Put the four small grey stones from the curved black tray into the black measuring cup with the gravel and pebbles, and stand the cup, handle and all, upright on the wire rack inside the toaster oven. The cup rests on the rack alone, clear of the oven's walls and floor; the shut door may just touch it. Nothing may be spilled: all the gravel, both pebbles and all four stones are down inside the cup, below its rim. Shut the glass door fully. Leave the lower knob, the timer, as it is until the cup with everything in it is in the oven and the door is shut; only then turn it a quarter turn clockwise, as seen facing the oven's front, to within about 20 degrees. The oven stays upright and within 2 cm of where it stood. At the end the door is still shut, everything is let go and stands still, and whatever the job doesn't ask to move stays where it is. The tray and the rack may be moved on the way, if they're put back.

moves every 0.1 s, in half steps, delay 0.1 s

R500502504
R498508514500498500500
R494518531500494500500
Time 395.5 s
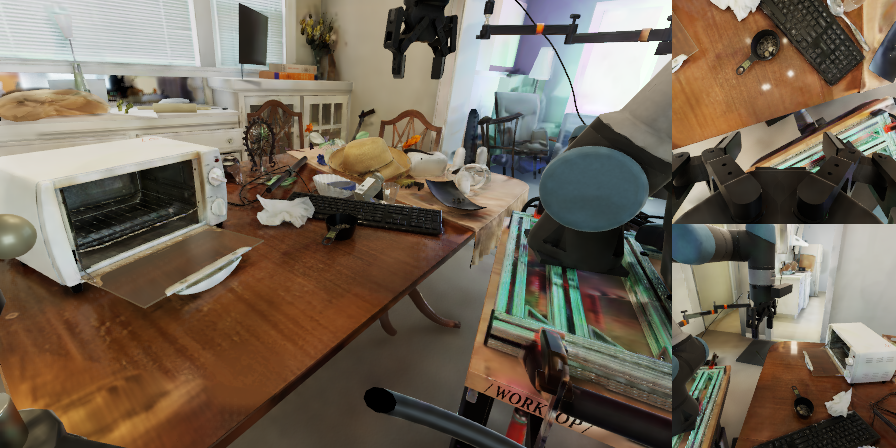C525 R537506416502600499586499551085

R494530553498490501500
R493544576497484499500
R495558599497480499500
R500572619497476499500
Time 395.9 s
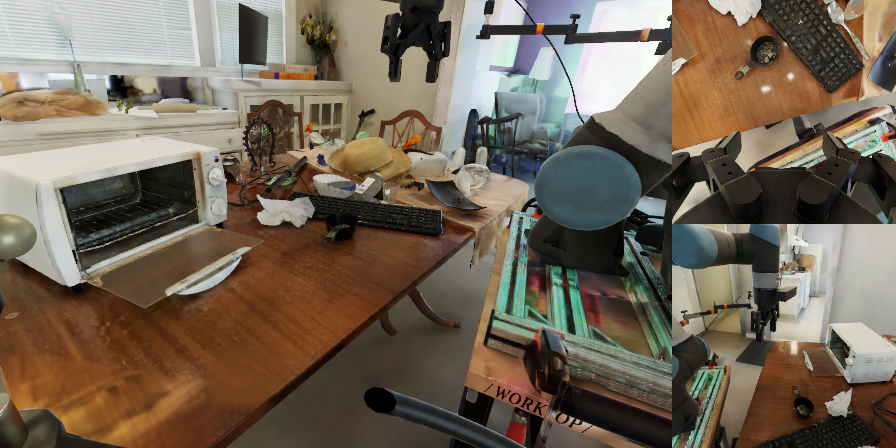C525 R536508422502600499584499554085

R508586637496474500500
R519598652496470500500
R532608666496468502500
R548618672496464502500
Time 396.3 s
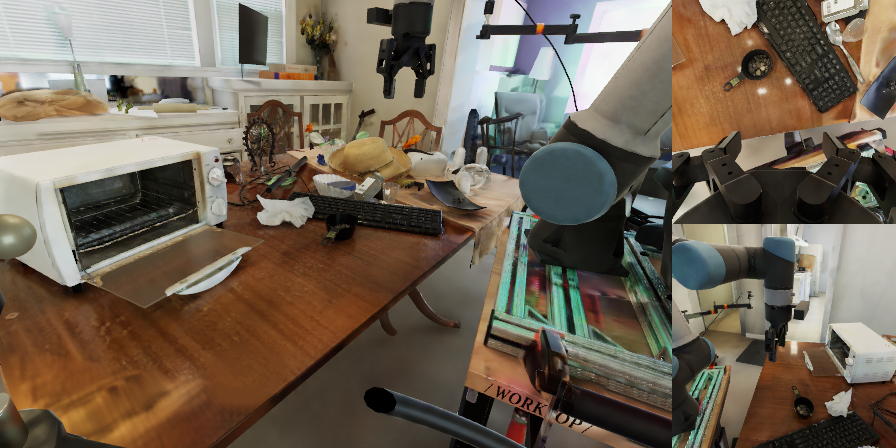C525 R536517438502600498578500563085

R563624676495462503500
R583630675495460503500
R598636671495460503500
R614638663495460503500
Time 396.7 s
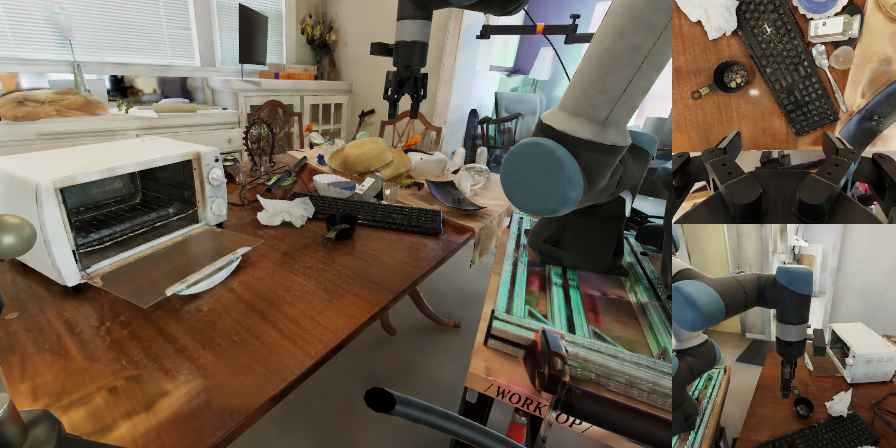C525 R542531459501600497567501574085

R629640652495460504500
R640640638495460504500
R648638621497460503500
R651632604497462503500
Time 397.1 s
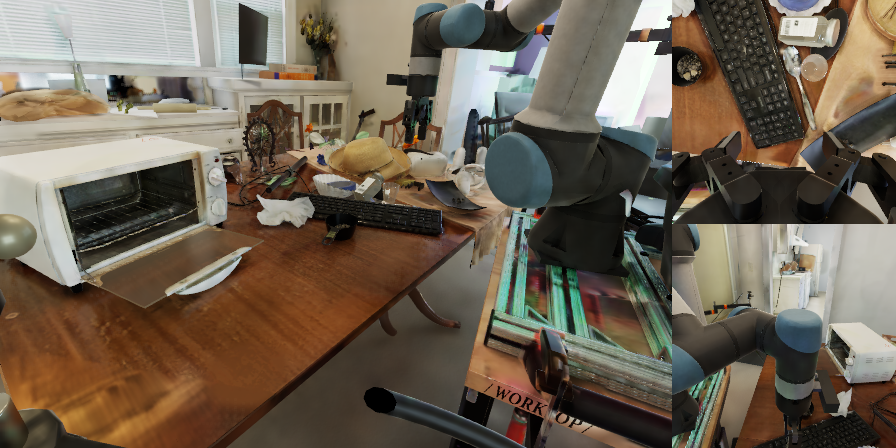C525 R557546479500600496553503584085

R650626587497464503500
R647618571498466505500
R640610555498468505500
R628600540498470505500
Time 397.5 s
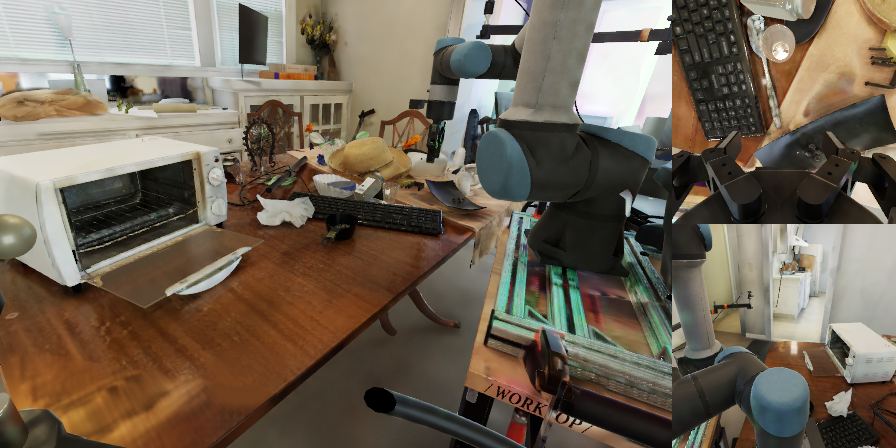C525 R575561492500600496540504592085

R614588529497474503500
R596574518497478503500
R578560511499484503500
R556546503498488501500
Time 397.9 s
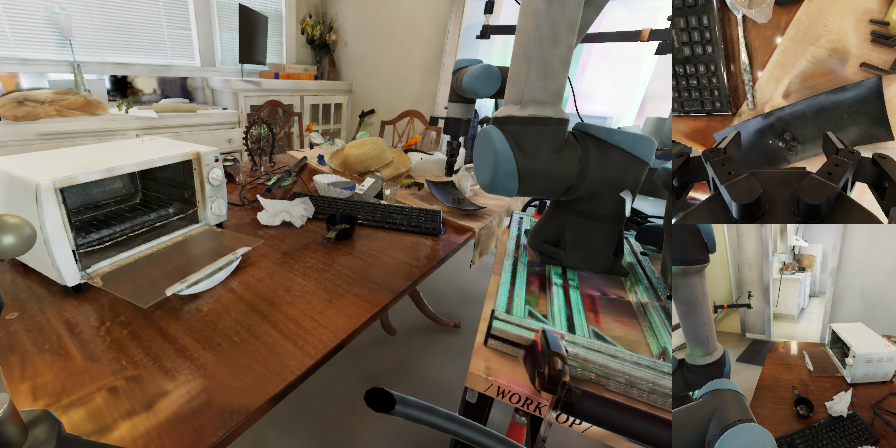C525 R589571497498600496529504596085

R535532499498492501500
R520520495
R510514493
R506508493
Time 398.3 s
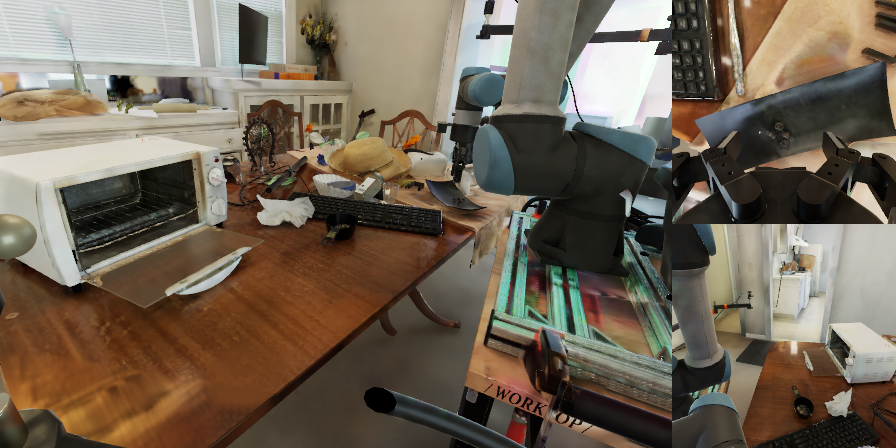C525 R594575498498600496525504597085

R503508492
R501506493
R501506493
R499504494
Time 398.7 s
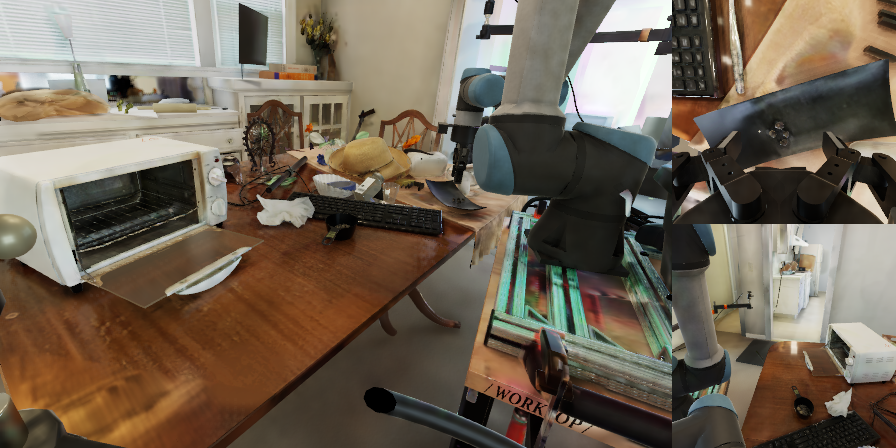C525 R595576497498600495525505597085

R500502496
hold
hold
hold
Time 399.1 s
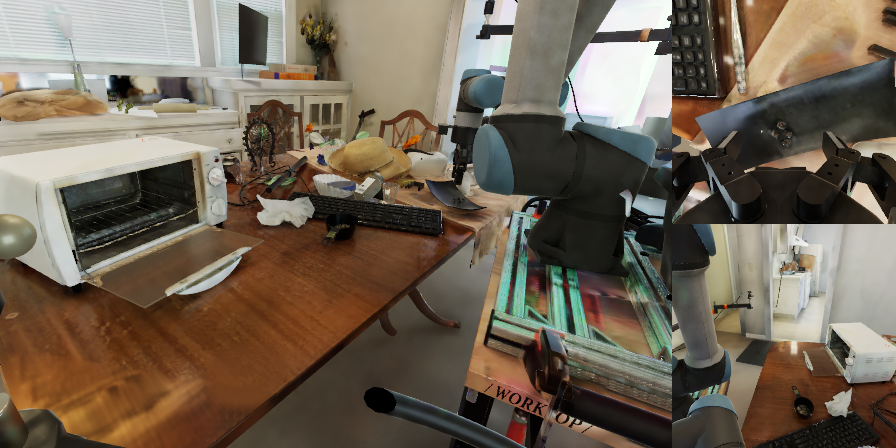C525 R595576497498600495525505597085

hold
R498508501500500500460
R498516501501500502460
R497524499501500502460
R497528499
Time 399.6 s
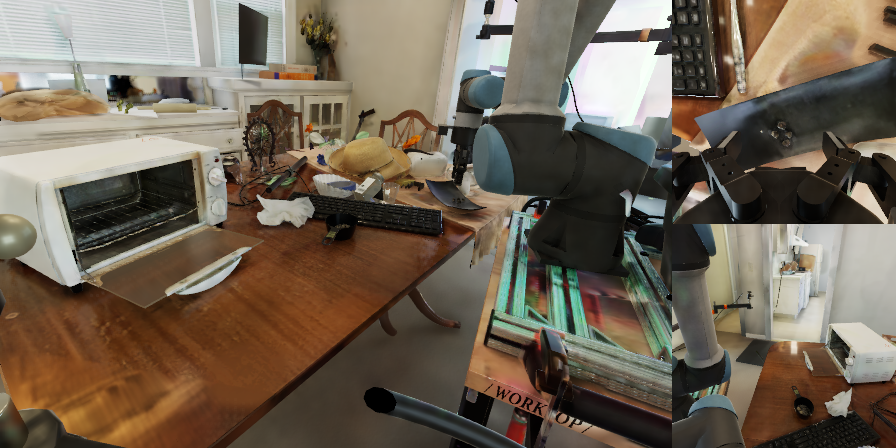C525 R595577497498600495525506597079

R497528499501500502460
R497528499501500502464
R497524499501500502477
R497522499501500502478
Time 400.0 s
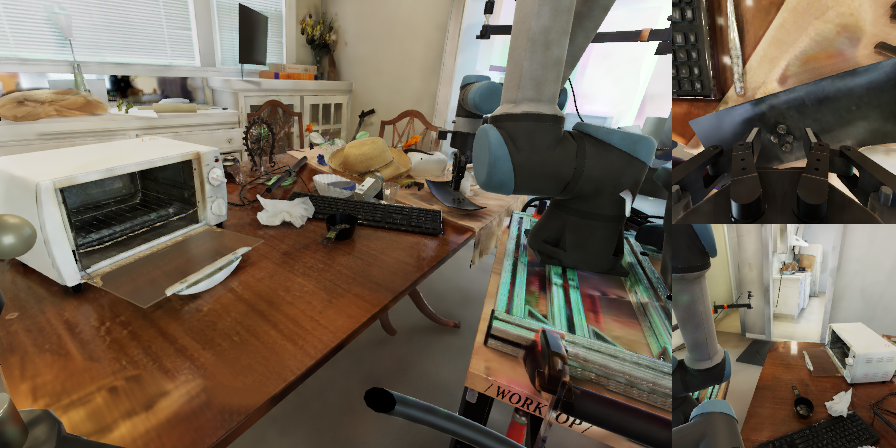C525 R594580496498600495525505597040

R497520499500500500488
R497518499
R498516501
R498516501
